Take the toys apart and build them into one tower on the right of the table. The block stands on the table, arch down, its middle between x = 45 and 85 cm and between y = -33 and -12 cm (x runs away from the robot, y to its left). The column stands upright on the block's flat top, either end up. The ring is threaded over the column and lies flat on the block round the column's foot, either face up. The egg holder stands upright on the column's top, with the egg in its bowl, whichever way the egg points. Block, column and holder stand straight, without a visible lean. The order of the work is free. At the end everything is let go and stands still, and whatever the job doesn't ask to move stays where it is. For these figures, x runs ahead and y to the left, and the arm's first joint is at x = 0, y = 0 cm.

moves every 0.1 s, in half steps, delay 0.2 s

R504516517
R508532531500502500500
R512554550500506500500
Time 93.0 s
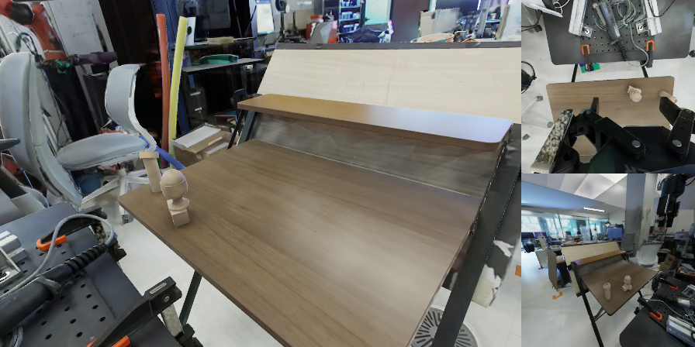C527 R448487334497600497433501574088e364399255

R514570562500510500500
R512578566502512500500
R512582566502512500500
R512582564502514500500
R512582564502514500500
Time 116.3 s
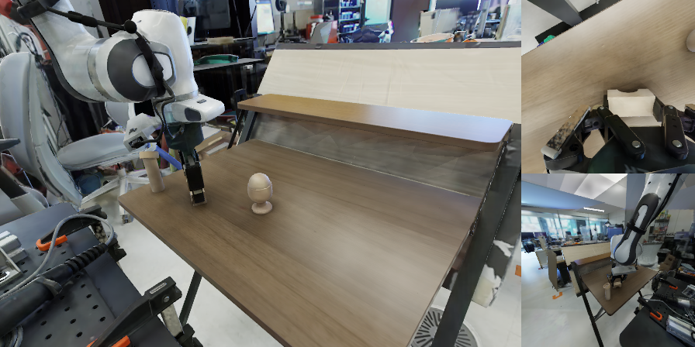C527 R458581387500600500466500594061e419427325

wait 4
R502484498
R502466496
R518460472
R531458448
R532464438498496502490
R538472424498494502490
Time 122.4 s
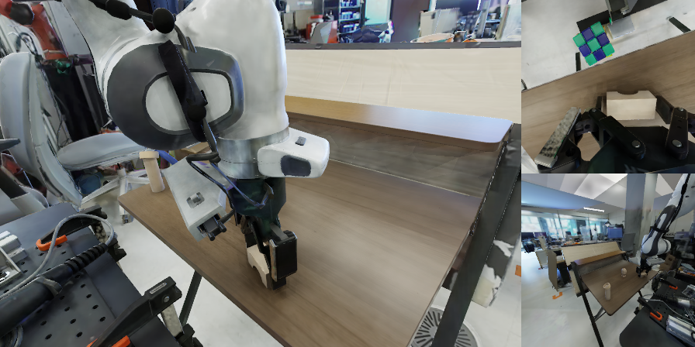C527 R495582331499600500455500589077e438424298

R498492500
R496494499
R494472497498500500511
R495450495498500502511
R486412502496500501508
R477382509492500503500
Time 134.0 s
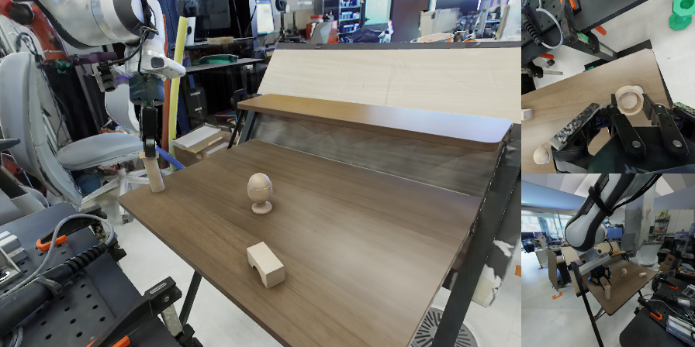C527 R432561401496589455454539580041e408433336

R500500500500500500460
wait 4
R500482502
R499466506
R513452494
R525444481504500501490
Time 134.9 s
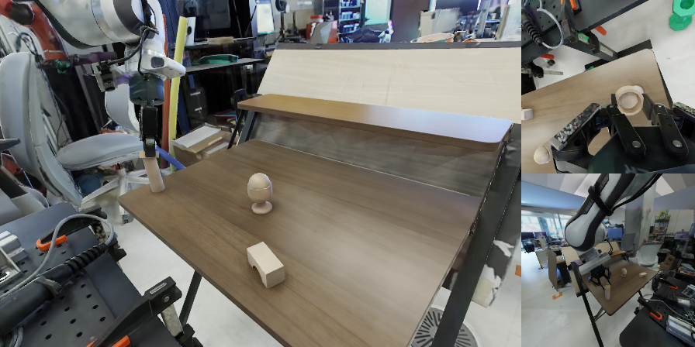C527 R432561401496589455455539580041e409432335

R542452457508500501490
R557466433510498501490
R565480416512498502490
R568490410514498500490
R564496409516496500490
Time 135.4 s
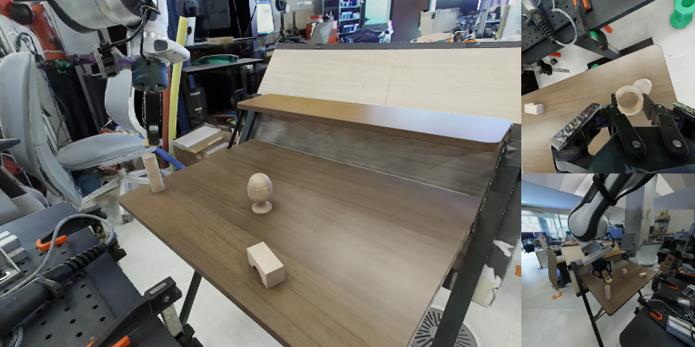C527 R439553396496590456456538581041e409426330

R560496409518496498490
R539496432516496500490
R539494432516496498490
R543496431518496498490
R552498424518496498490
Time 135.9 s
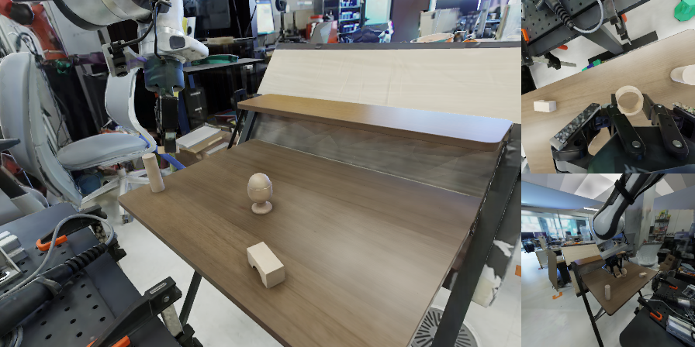C527 R450553384496592462456533584041e412420322

R540496437516496498490
R543498433516496498490
R545498433518496498490
R552500426521496497490
R540498439516496498490
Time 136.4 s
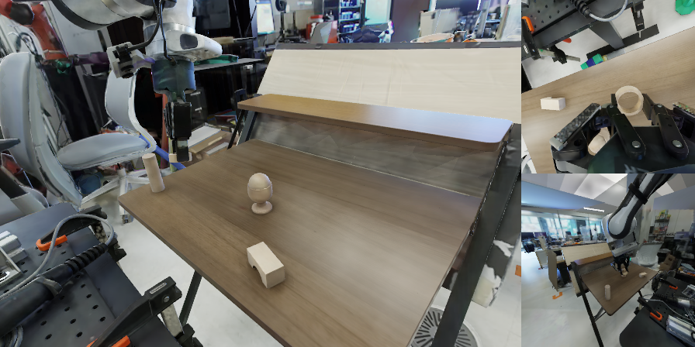C527 R460553373496595469456526586041e413415314

R543498435518496498490
R545500435518496498490
R552502428521496497490
R538500442518498498490
R538502440518498498490
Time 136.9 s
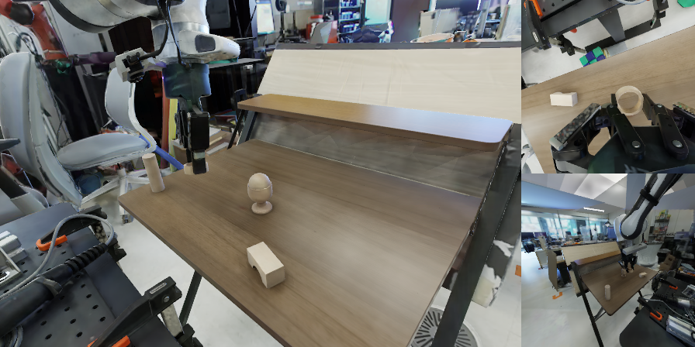C527 R469555363497597476456520587041e415412309

R540504441520498499490
R547506433522500499490
R535504446518500500490
R538506442518500498490
R540510443518500498490
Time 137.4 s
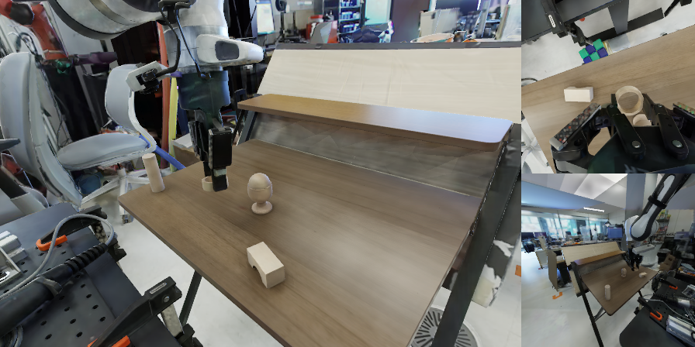C527 R480557350498599484455513589041e418411303

R546514437520500499490
R537510450516500498490
R541520447516500498490
R541528451514500498490
R543536451514500498490
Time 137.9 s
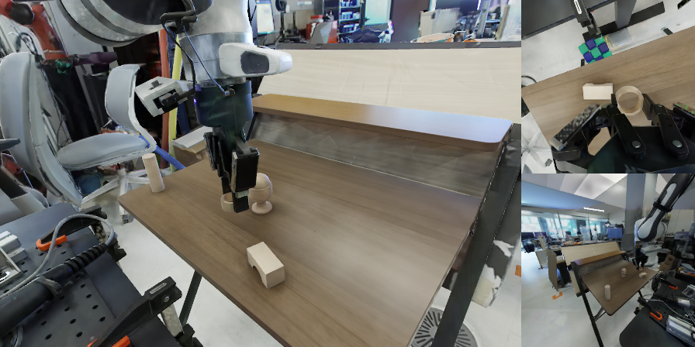C527 R488559340498600491455507589041e421411299

R538536456514500498490
R528540469512500498490
R520540482510500497490
R515538494510500497490
R512534500508500497490
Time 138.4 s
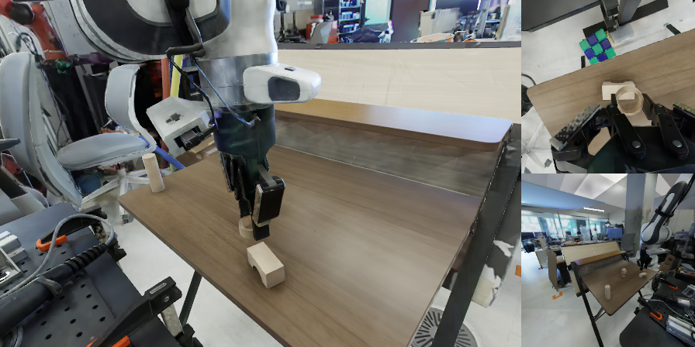C527 R494565331498600496455503589041e426414297

R512528502508500497490
R514524502508502497490
R516522500508502497490
R516522500508502497490
R516522498508500497490
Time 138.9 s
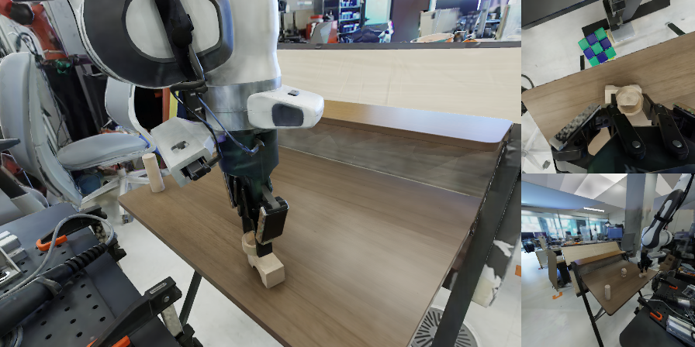C527 R494570331499600497455502589041e430416297

R514518500508500497490
R514512502508500497490
R512506504508502497490
R511502505508502497490
R511502505506502497490
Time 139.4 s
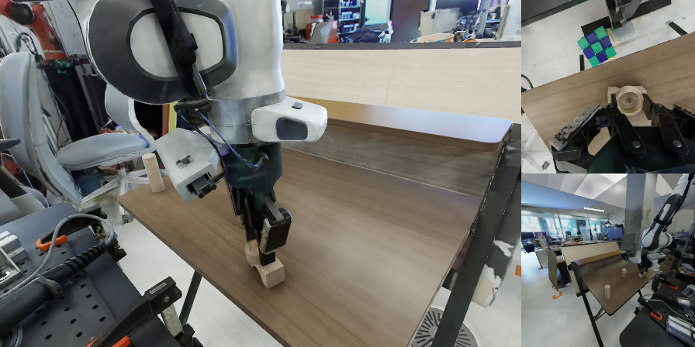C527 R494573330499600497455502589041e431418297

R510502503506500497490
R508502501
R504502501
hold
hold
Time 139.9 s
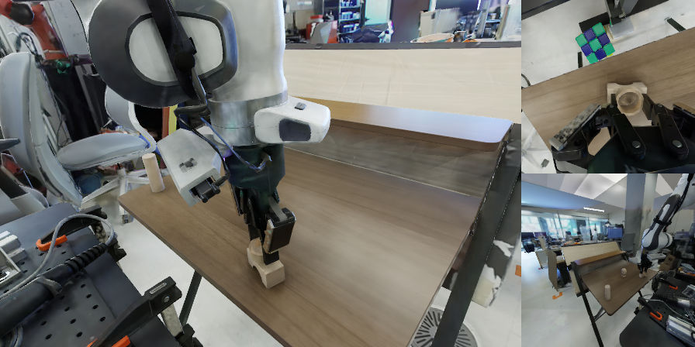C527 R496573330500600500455500589041e432418297

hold
hold
hold
hold
hold
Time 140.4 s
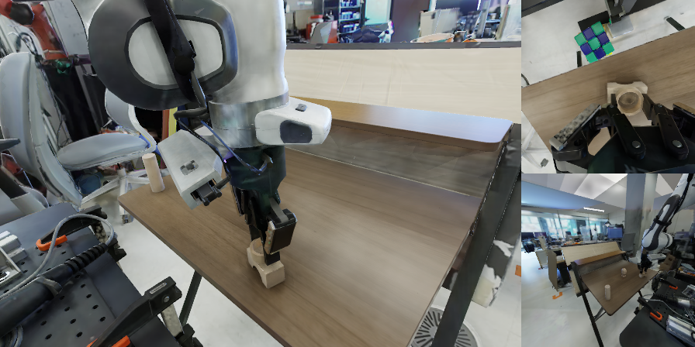C527 R496573331500600501455500589041e432418297

R498502498
R498504498
R498506500
R500506500
R500508500
R500508500
R500506500
R502504500
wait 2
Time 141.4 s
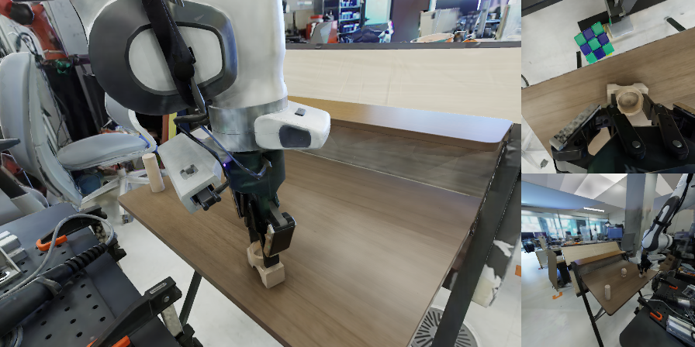C527 R496574330500600501455499589041e433419297

hold
R502504500
R502504500
R502504500500500500516
R502504500500500500516
R502504500500500500516
R502504500500500500510
hold
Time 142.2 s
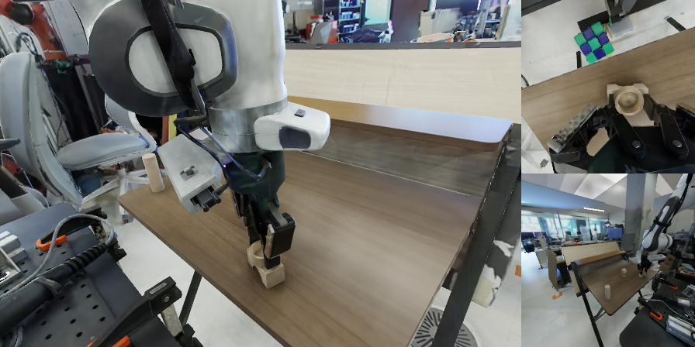C527 R496574331500600501455499589050e433419297

hold
hold
hold
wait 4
R498474498500500500512
R498450498500500500512
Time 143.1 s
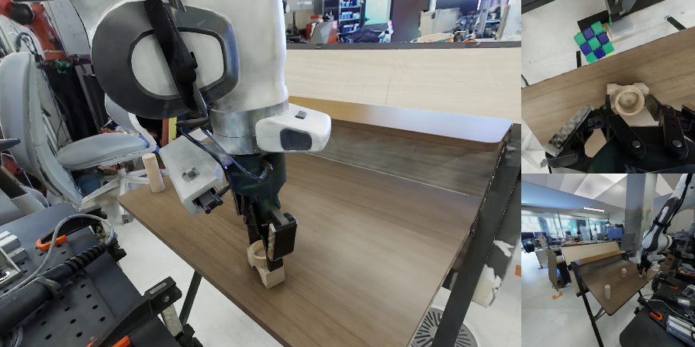C527 R496575331500600501455499589056e433419297

R479424520500500502510
R457404537
R432412556498500504493
R415426564498502502493
R405444564498504504493
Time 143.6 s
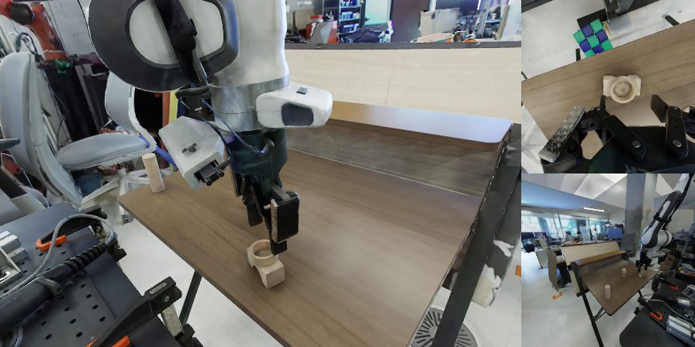C527 R496568334501600501454499589068e429416297

R422462540498504504500
R425470537496504503500
R429472537496506501500
R421472546496506501500
R433474536496504501500
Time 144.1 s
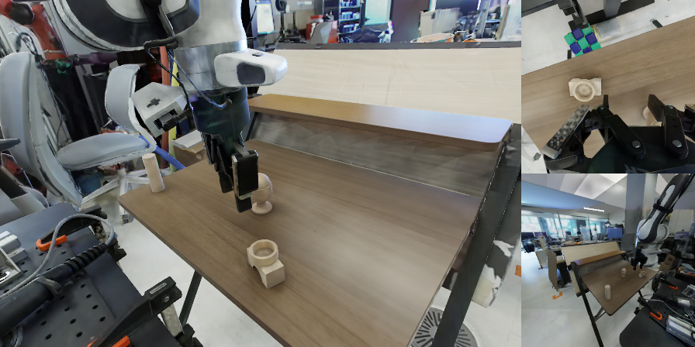C527 R485560347501600502454499589061e421411299

R430474539496504501500
R430476539496504501500
R425476547494504501500
R437478534494504501500
R435478536494502501500
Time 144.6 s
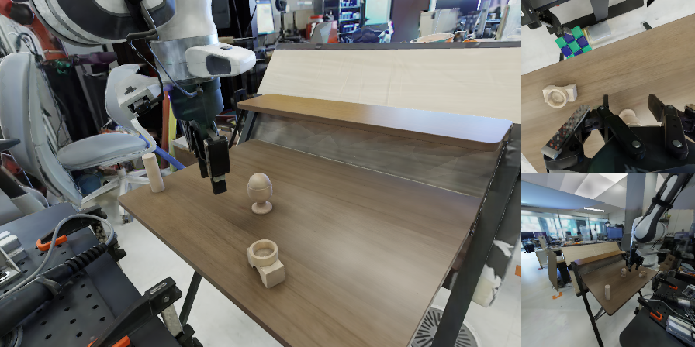C527 R474558359500600503454498589061e416409302

R435480538494502499500
R430480545494504499500
R443482533494504499500
R443482535494502499500
R443482539492502499500
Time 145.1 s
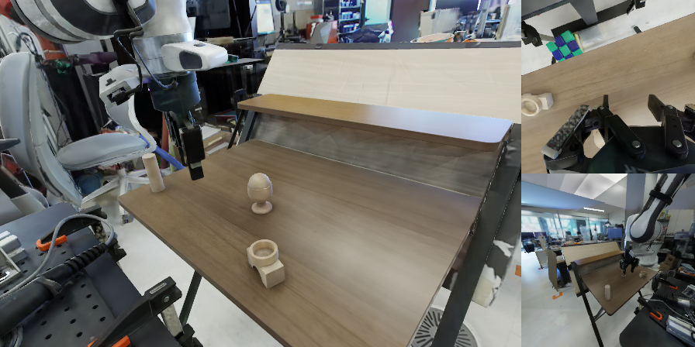C527 R462557370499600503455497589061e412409305

R437482548492502497500
R451484538492502497500
R448488542494502497500
R448492546494502499500
R441494553492502499500
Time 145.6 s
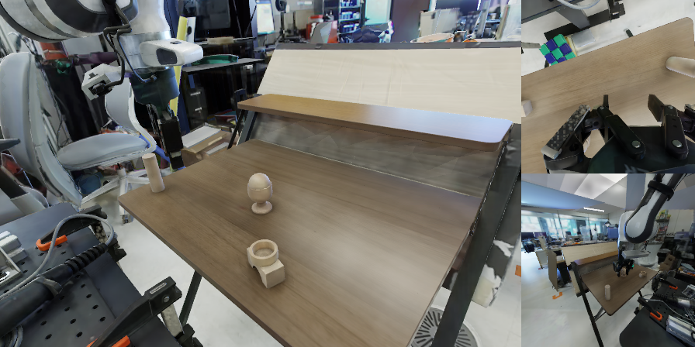C527 R452555380499600503455497589061e409409308

R454496543492502499500
R452502546492502497500
R454504544492504497500
R454506544492504497500
R458506541492502497500
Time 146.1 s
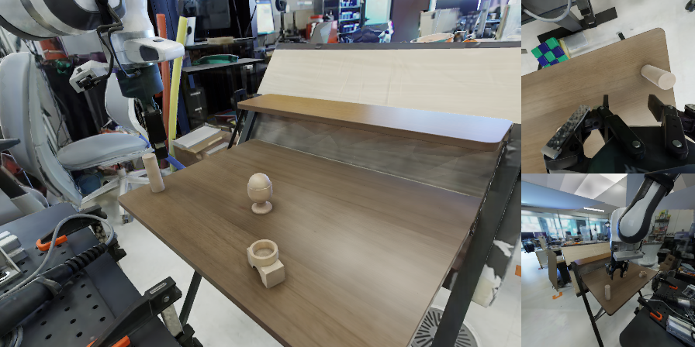C527 R442555390499600503455497589061e406410311

R465508534492502497500
R474508527494502497500
R481508520494504497500
R486508514494504497500
R489506511492502497500
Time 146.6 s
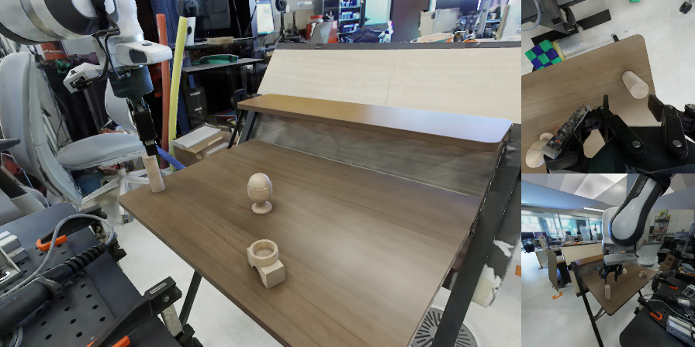C527 R435556398499600503455497589061e405412315

R489506511492502497500
R487506510492502497500
R487506510494502497500
R489504507494502497500
R494502501494502497500
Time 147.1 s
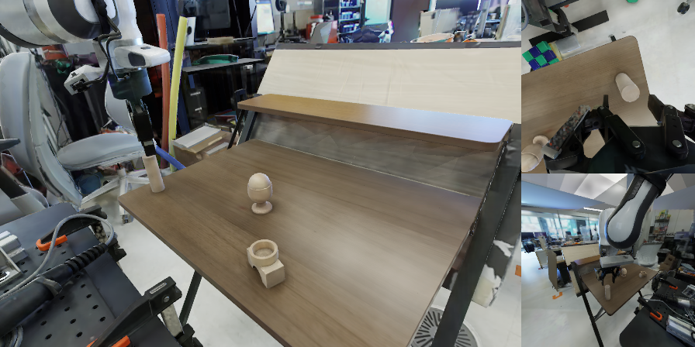C527 R433557401498600502455497589061e405413317

R496500498495502495500
R499498496495502495500
R499498496495502495500
R499498496495502495500
R499498496494502497500
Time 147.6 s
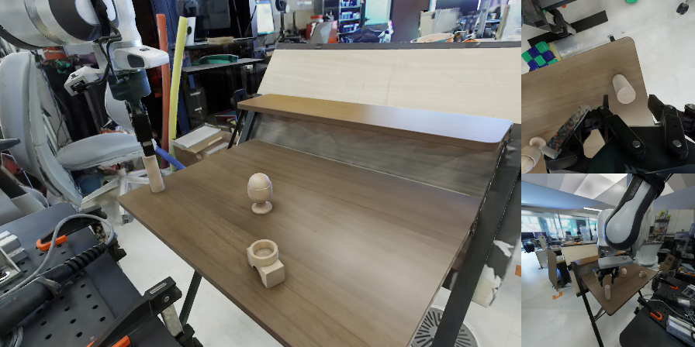C527 R432558401499600502455498589061e405413318

R499498496
hold
hold
hold
hold
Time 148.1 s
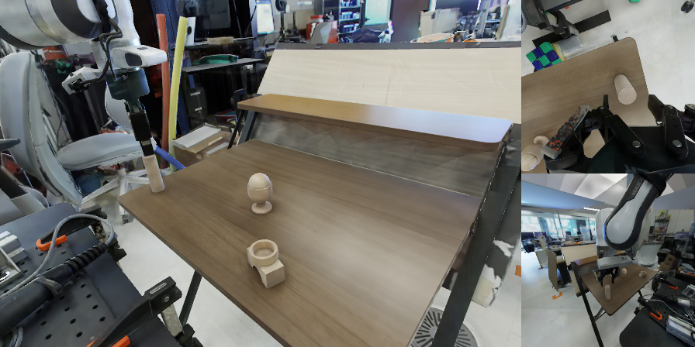C527 R432558401500600500456500590061e405414319

R500516500
R500528500
R500534502
R501538504
R503534508
R505530511
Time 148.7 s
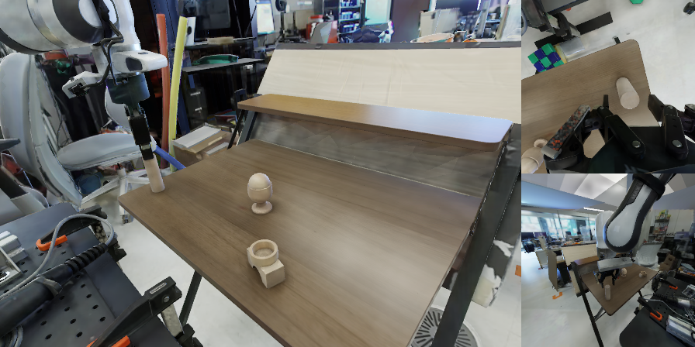C527 R431560400500600498456502590061e405415319

R507528509
R507522509
R507520509
R509520509
R509518507
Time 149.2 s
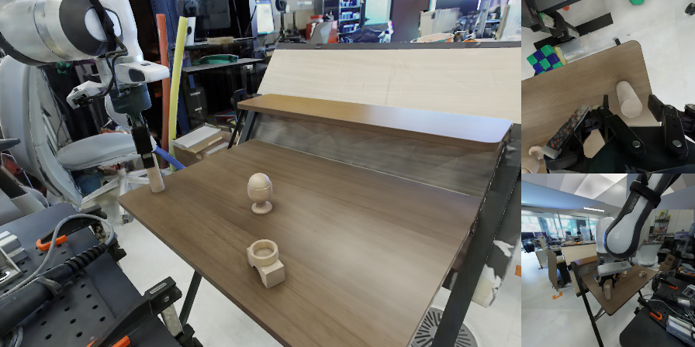C527 R431565400499600498455502590061e407417322

R509514507
R509510507
R509506507
R509506507
R507504505
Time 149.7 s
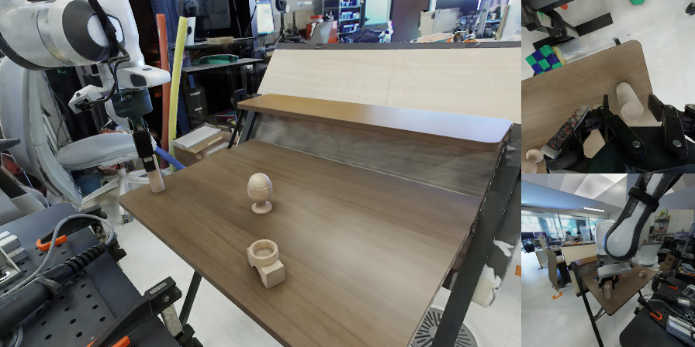C527 R431567400499600498456501590061e407418323

R504504502
hold
hold
hold
hold
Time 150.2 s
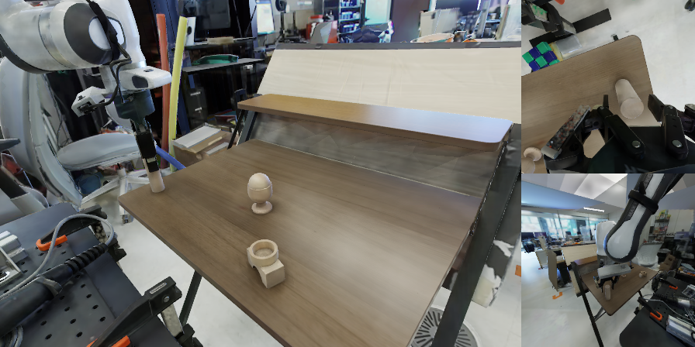C527 R432567401500600500456500590061e407419324

R500500498500500500460
R500500498500500500460
R498500498500500500460
R498500498500500500460
R498500498500500500460
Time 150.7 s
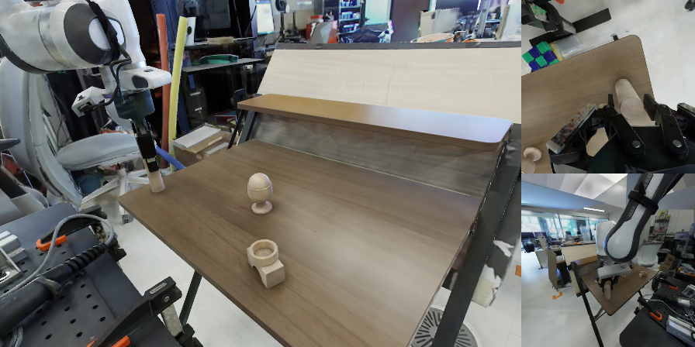C527 R432567401500600500456500590039e407419324

R498500498500500500469
R498500498500500500470
R498500498500500500470
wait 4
R501478496
R501458496
R524432471
R545412445
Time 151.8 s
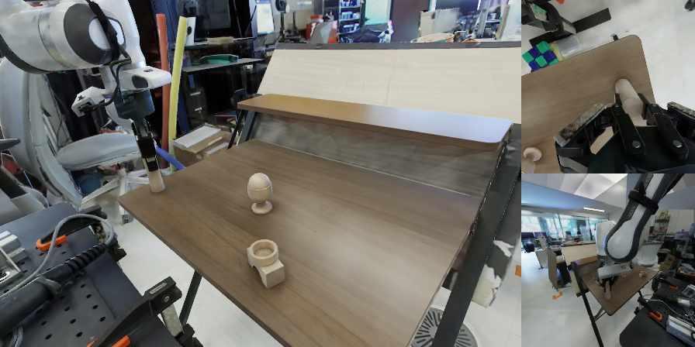C527 R432567401500600500456500590030e407417322

R561416421
R568428410
R564442407
R541460429497498506490
R537468432497498508490
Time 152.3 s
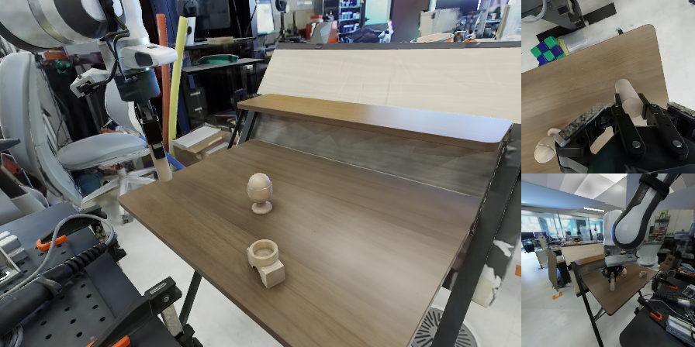C527 R443556392503600501456501590030e407411314

R537470432499498508490
R546470427499498508490
R540472439499498506490
R542472437499498506490
R545474435499498506490
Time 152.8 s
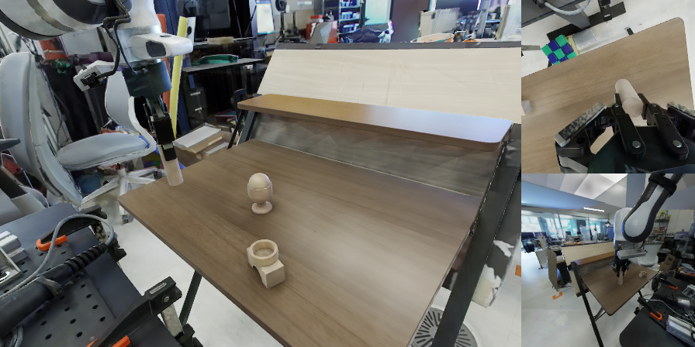C527 R453553380502600500457501590030e408408307

R550474428499498506490
R540476441499498506490
R542476439501498506490
R544476437501496506490
R551478430501496506490
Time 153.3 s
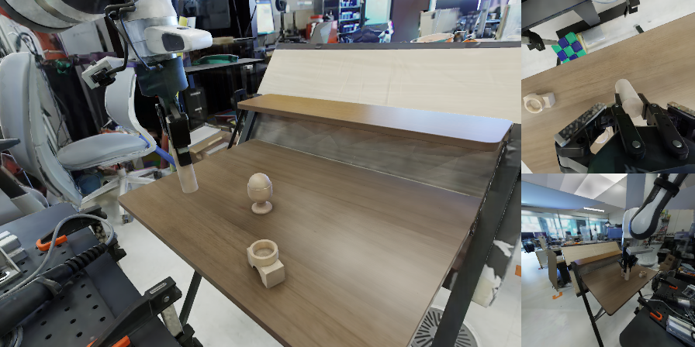C527 R462552370503600499457502590030e409406303

R542478443501498506490
R542480441501498506490
R544482439501498506490
R551482432501498506490
R541482445501498506490
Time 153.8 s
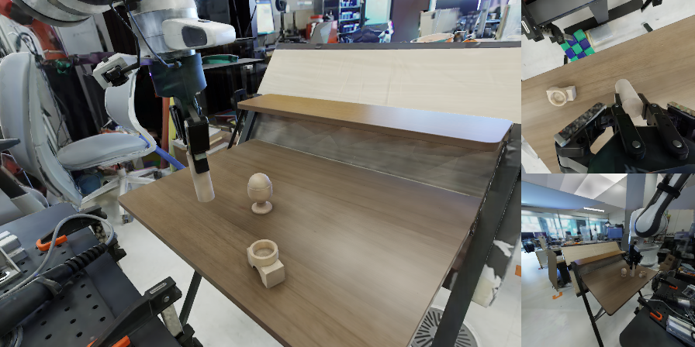C527 R472551358503600499457502590030e410405299

R544484443501498506490
R546484441501498506490
R553486436501498506490
R543486447503498506490
R547488450503498506490
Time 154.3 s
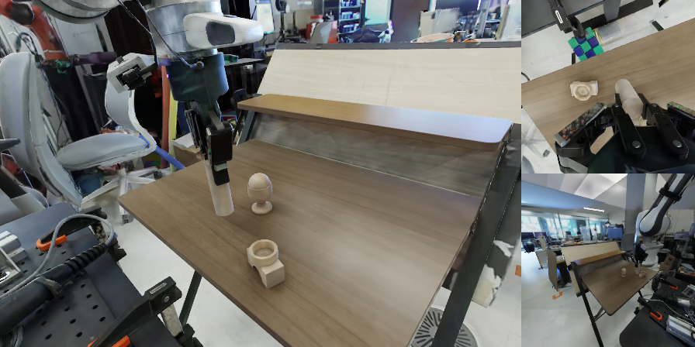C527 R481551347503600498457503590030e412405296

R546490456503496506490
R546490459503496506490
R543494465503498506490
R533496476503498506490
R526504485503498506490
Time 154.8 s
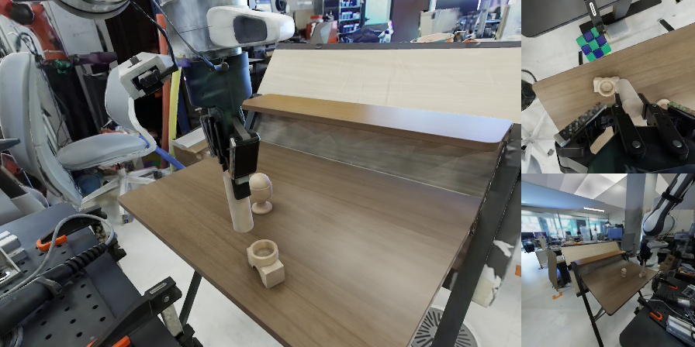C527 R490550335503600499457502590030e415405293

R521510493503498508490
R521514495503498506490
R523514497503498506490
R523514497503498506490
R525514497503498504490
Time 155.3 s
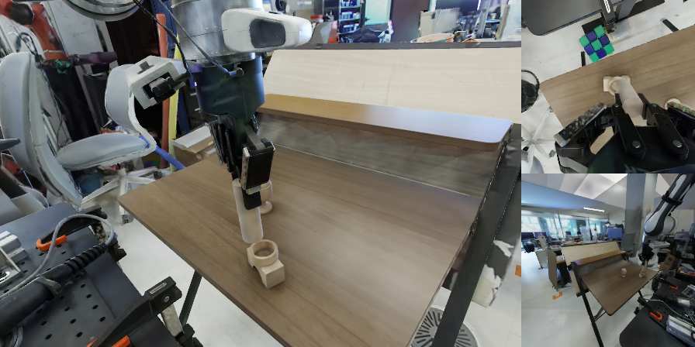C527 R492552331502600498457502590030e417406293

R525514497
R522510499
R520506503
R519502507
R517498508506498503490
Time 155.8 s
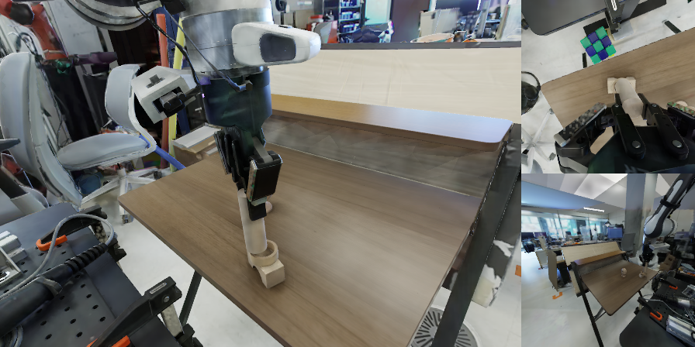C527 R494555330501600498457503590030e419408293

R517498508506498503490
R513498506
R507500505
R499502504
R495500505
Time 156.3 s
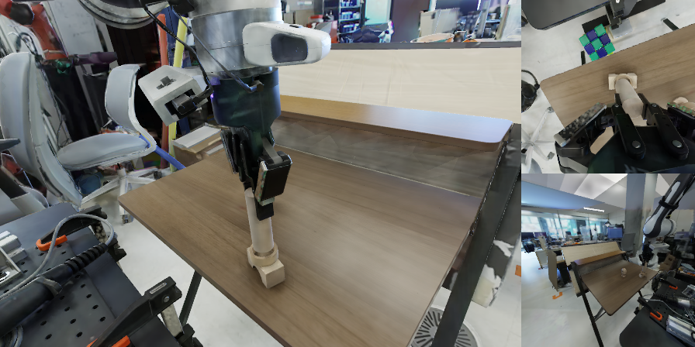C527 R496554330501600500456501590030e420408293

R494500503
R494498501
R496498498
R498498498
R498498498
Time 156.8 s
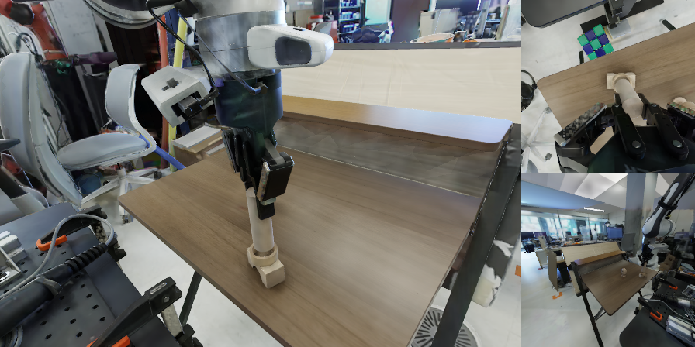C527 R496555331500600500456500590030e421409293

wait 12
R500498500
R500500502
R500502500
hold
R500504500
R500506500
R500506500
R500508500
R500508500
R500510500
R500510500
R500512500
R500512500
R500514500
R500514500
R500516500
R500518500
R500518500
R500518500
R502518502
R502516502
R504514502
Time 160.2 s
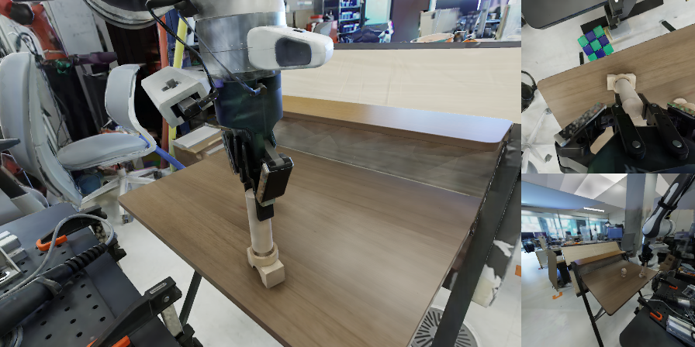C527 R496555331499600500456500590030e421409293

R506510503
R508506503
R506506503
R506506503
R504506502
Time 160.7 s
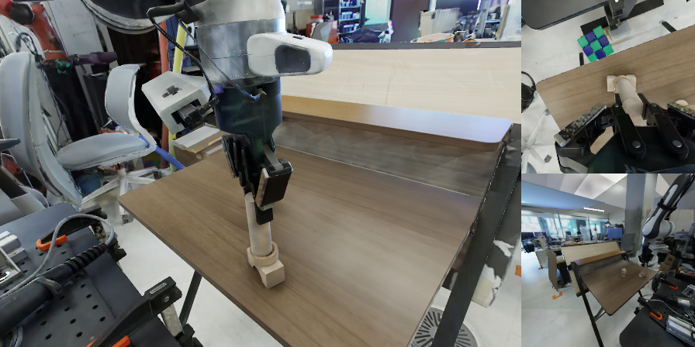C527 R496556330499600500456500590030e421409294

hold
R502496502
R502492502
R502492500
R498494500
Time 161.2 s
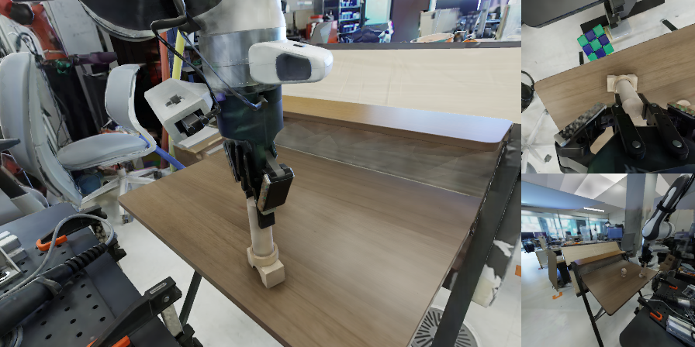C527 R496558331500600500456500590030e422410294

R496494499
R496496498
R496496498
R496496498
R496496498
R496496498
R494496497
R496496498
R496498498
hold
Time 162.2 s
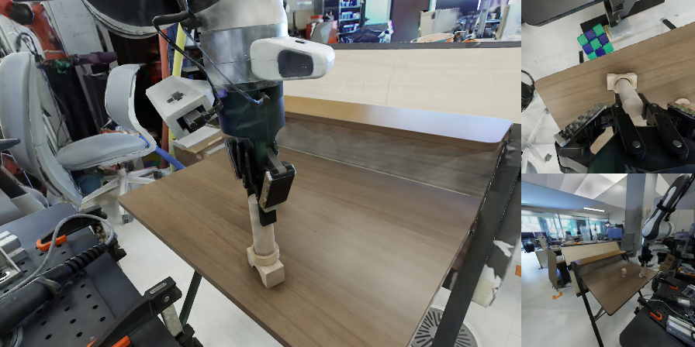C527 R496557331500600500456500590030e422410294

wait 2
R498504500
R498506500
R500510500
R502512500
R504514502
R504516502
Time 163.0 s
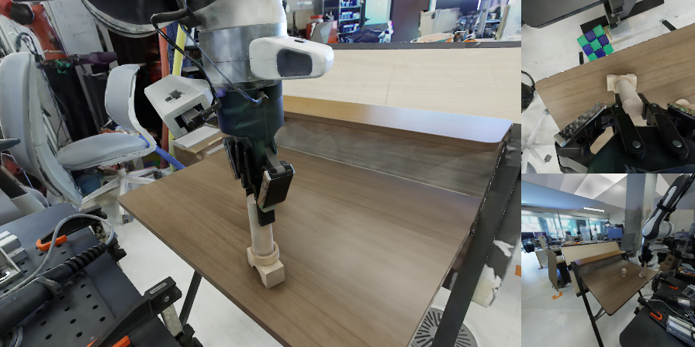C527 R496557331499600500456500590030e422410294

R506518503
R506522503
R506520503
R508518503
R509514505
R509514505
R509512505
